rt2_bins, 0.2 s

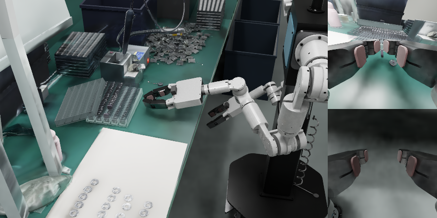R 410 -438 -418, 74 0 -67, 0 -100 0, 101. L 699 109 62, 95 5 -30, 8 -99 10, 20. Base. Camera 308 1676 1165, 15 -80 -58, -98 -19 0

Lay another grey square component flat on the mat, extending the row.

0 128 128 128 128 128 128 0 127 127 125 126 128 128 204 128 128 128
